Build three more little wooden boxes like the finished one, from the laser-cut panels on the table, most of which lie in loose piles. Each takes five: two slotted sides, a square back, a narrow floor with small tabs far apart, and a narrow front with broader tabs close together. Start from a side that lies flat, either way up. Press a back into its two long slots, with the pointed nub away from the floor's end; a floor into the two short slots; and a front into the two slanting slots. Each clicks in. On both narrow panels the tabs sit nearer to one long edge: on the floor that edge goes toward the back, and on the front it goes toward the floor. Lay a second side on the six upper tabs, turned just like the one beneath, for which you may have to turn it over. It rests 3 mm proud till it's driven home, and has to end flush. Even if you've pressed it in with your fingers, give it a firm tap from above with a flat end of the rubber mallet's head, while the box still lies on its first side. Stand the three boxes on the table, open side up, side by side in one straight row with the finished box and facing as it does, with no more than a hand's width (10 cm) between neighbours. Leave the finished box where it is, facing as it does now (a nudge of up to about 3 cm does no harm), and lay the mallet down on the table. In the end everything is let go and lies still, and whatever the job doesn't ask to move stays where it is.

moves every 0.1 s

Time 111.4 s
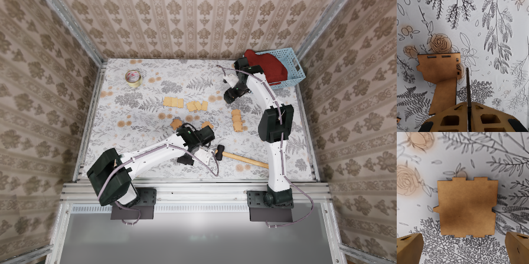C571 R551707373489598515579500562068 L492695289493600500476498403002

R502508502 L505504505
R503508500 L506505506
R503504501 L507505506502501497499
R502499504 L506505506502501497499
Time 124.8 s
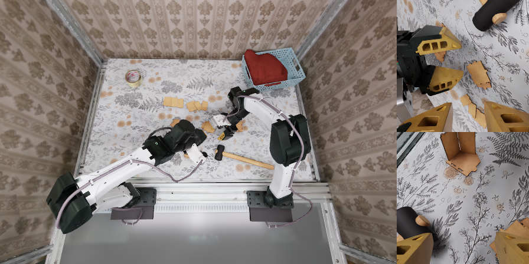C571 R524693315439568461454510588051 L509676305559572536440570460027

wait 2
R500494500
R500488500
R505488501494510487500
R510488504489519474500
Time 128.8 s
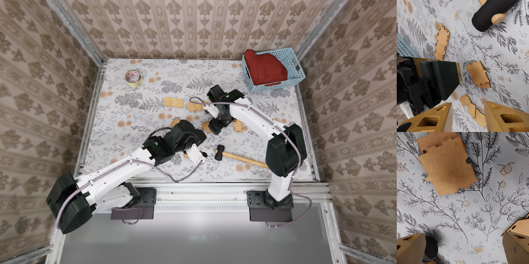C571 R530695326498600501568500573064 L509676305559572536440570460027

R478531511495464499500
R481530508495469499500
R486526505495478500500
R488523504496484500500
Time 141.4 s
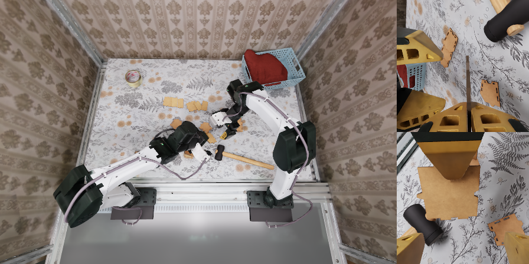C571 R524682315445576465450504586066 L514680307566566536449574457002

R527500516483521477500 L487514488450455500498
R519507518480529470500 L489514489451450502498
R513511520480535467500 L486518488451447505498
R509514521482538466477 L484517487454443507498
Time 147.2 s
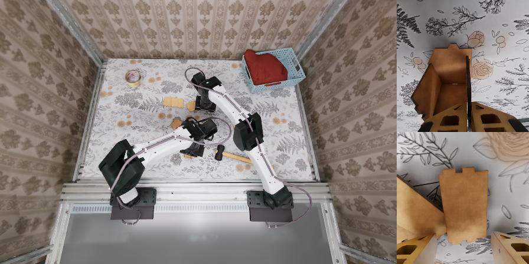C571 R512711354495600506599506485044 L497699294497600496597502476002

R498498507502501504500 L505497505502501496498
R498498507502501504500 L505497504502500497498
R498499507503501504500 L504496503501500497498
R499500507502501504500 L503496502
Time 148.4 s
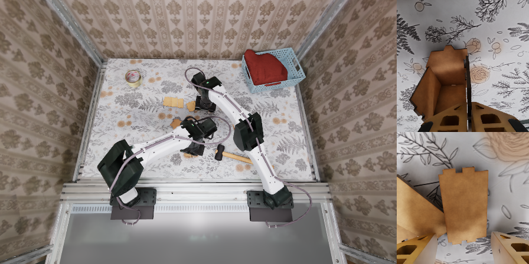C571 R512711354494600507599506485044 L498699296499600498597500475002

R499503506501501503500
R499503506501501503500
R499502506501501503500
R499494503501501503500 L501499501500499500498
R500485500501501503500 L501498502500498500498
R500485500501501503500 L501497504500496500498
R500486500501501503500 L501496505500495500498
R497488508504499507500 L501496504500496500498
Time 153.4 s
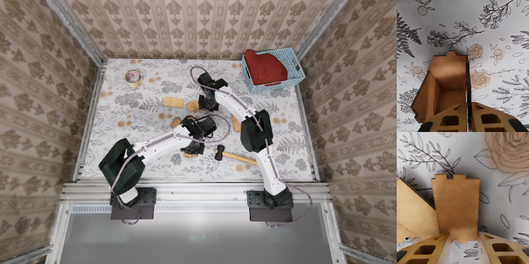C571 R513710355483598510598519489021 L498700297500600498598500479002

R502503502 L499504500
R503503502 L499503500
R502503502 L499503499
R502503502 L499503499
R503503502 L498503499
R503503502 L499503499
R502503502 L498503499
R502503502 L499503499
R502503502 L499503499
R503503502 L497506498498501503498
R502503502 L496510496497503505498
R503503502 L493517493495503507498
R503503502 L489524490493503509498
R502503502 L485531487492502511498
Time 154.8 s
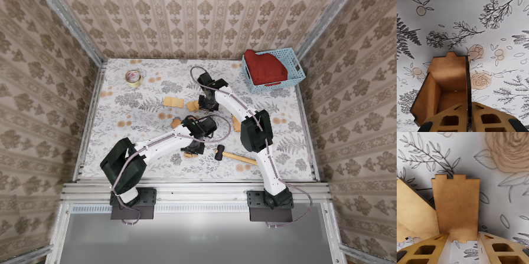C571 R513710355483598510598519489021 L498700297499600497598501478003

R502503502 L481537483490502513498
R503503502 L471551475487502517498
R502503502 L461562468483502522498
R502503502 L463560469484502521498
R503503502 L463559469484502520498
R502503502 L478537481490502513498
R502503502 L492515493496502506498
R502503502 L498504497499502502498
R503503502 L503494501501501499498
R503503502 L501498500
R502503502
R502503502
R503503502
R503503502
R502503502
R502503502
R502503502
R502503502500501500519 L501499500500502501517
R503503502500501500519 L501499500500501501517
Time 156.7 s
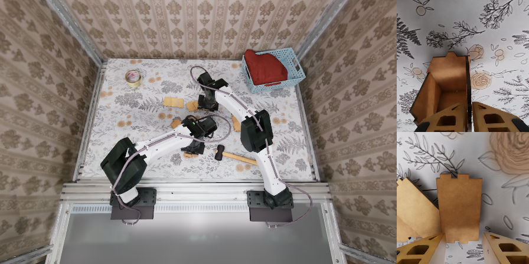C571 R512710356481597511597520489034 L498701297498600497598501478012

R505504501500501499510 L501499500500501501513
R507505499499501497500 L502497500
R507505499499501497500 L502496500
R507505499499501497500 L502496500
R507505499499501497500 L501496501
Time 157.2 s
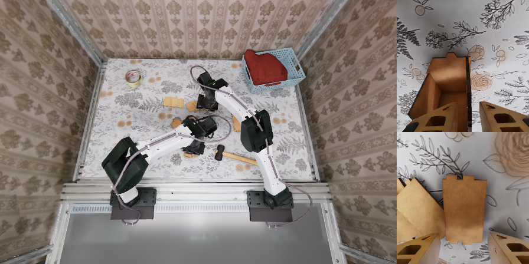C571 R511710356480597511597521489039 L498701297498600497598501478019

R507505499499501497500 L501496501
R506490498499501497500 L499486499
R505475497499501497500 L498475498
R511467487497489492500 L497467498
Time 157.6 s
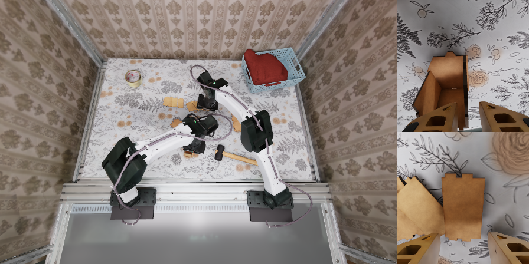C571 R512708356481598511597520490039 L499697298498600497597502478019

R516463479495477487500 L497463498
R518470474495467484500 L478462504500502500500
R519479470494462483500 L460463511499504500500
R518488471493463484500 L437465519499501500500
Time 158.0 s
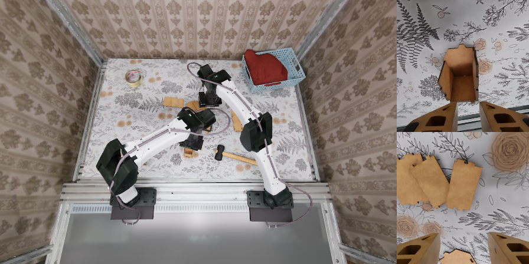C571 R515698354487599508598512513039 L496690299497600496597502476019

R515491474493464485500 L425468524500498499500
R509492478495469488500 L417474516500497499500
R506493480496472490500 L414480506499498500500
R505498480496479492500 L414485495499498500500
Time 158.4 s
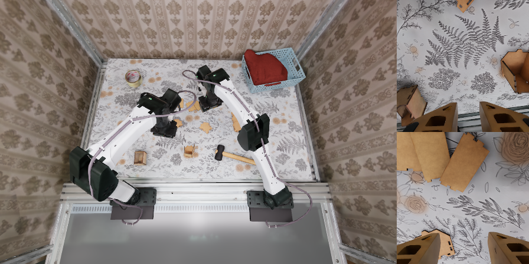C571 R518697350496600501590503544039 L467679310500600498599500486019

R504502483496485494500 L416488489500498500500
R504502486497491495505 L424491481500497500500
R502495491499494497500 L433492477500497500500
R498488495501496499500 L448496476500497500500
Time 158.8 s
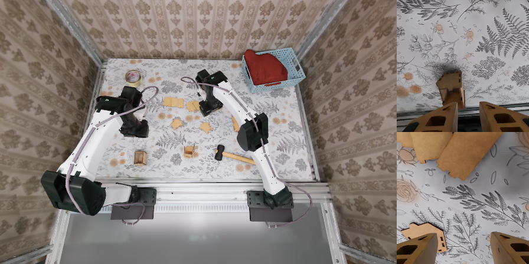C571 R520701347500600496586502551043 L442675307501600500600499496019

R497486497502497500500 L457498476500495501500
R497486497502498500500 L475501481
R497486497 L488501487
R497486497 L497503491
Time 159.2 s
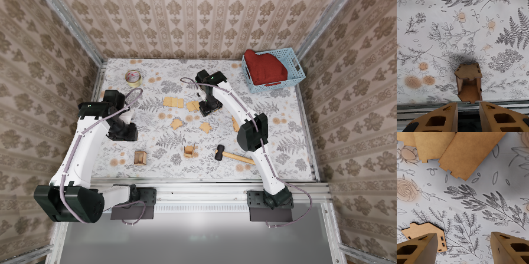C571 R519701347501600496585501552043 L434674304501600500600499499019

R498486498 L498503492
R500487499 L498503492
R501488500 L498503493
R501489500 L498501495
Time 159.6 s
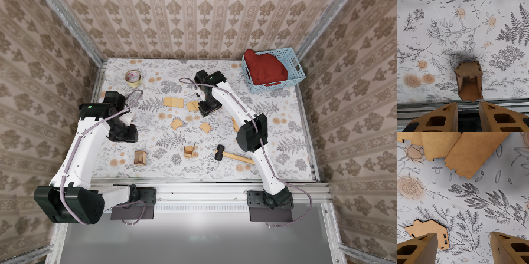C571 R519700346501600497585501553043 L434675302501600499600499499019

R501491500 L498500497
R501494500 L498500499
hold
R501502500
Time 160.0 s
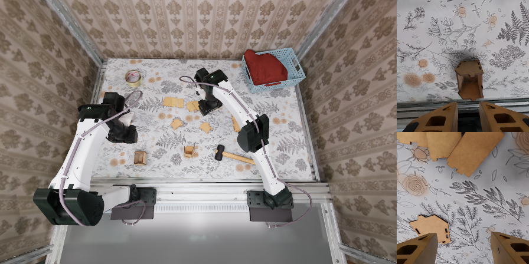C571 R518697346500600499585501553043 L434675302501600500600499499019

R501504499
R501504500
R501504500
R501504500
R501504500
R501504500
R501504500
R500504500
R500504499
R500504499
R500504500
R500504499
R500503499
R500503500
R500502501
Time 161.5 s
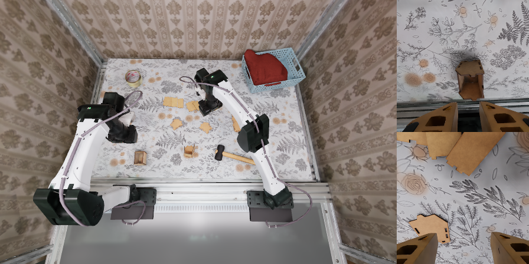C571 R519697346500600498585501553043 L433675302500600500600500499019

R500502501
R494505510503514502500
R489508519506528505500
R486512527508537507500
R483517533509541508500
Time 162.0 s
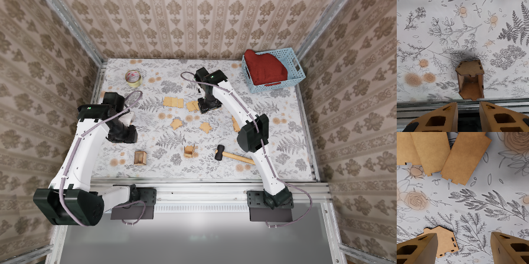C571 R517698349498600502594501534043 L433675302500600500600500499019

R483519532509539509500
R484519530508536509500
R487516526507531508500
R489517524506526507500
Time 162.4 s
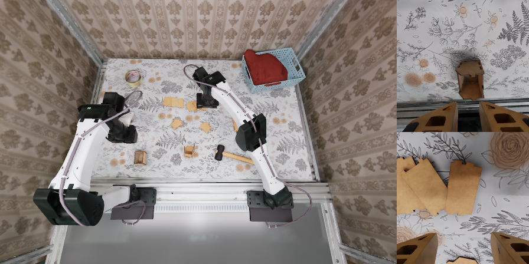C571 R513702355493599510600507503043 L433675302500600500600500499019

R493520518504519505500
R496521514502514503500
R498520510501510502500
R499518509501507501500
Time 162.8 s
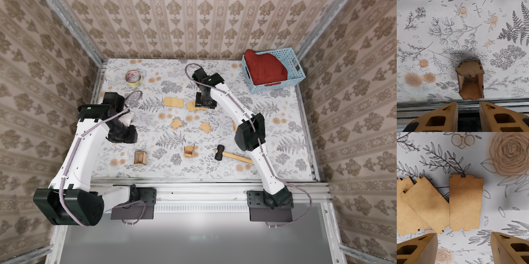C571 R512705357492599512599509492043 L433675302500600500600500499019

R500517508501505501500
R500517507501503500500
R500517506
R500515507501503500500
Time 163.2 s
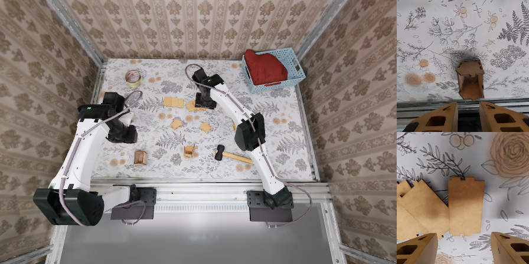C571 R511706357492599512599510490043 L433675302500600500600500499019

R501516507
R501516506
R501516505
R501515506
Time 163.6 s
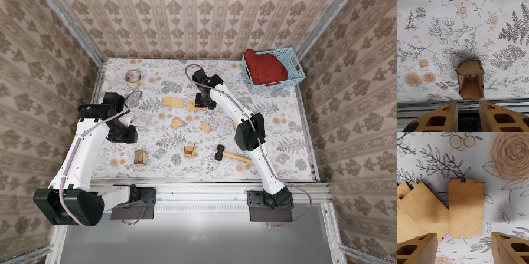C571 R511707357491599512599510490043 L433675302500600500600500499019

R501515506
R501515506
R501515506
R501513505
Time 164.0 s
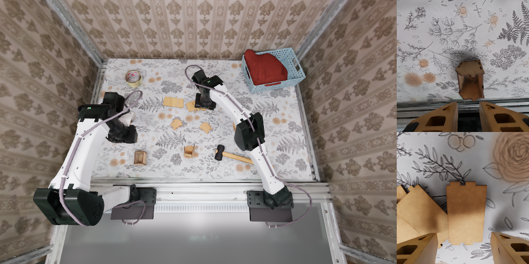C571 R511709358492599512599510489043 L433675302500600499600500499019

R502512503
R503512503
R503510503
R502506504
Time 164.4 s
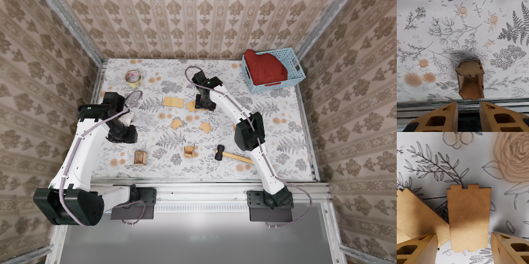C571 R511711357492599512599509489043 L433675302500600499600500499019

R502506504
R502506504
R502506504
R502506504
R502506504
R502506504
R502506504501501500477
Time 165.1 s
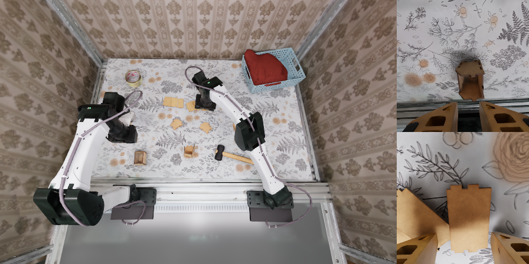C571 R511711357492599512599509489043 L433675302500600500600500499019

R502506504501501500477
R504506503500501499488
R505506502500502498490
R504505502500501498490
R504505502500501498490
R504505502
R504505502
R504505502
R504505502
R504505502
R504505502
R504505502
R503505502
R502491501 L511500510504497495509
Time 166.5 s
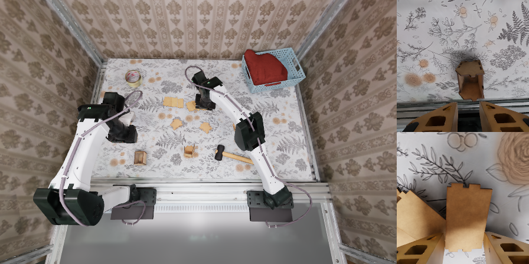C571 R511711358491599513599511489031 L433675302500600500600500499019

R500477500 L522501521507494490509
R490469500502484505490 L534501529509492486505
R480463496503466512490 L544500533510491483500
R477460488505453515490 L553497534511492480500
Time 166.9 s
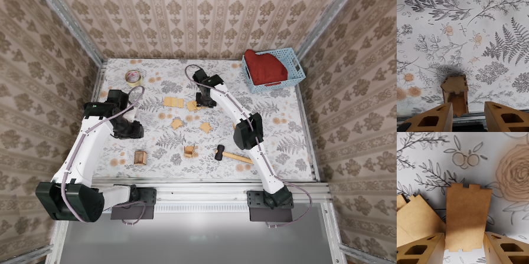C571 R512710361492599514600509496031 L438677307507600505600493505027

R473451485508447520490 L557494534511492479500
R472441483513445523490 L559492533509493477500
R469436484517444526490 L560490531508493476500
R469433484522445529490 L562488530507494476500
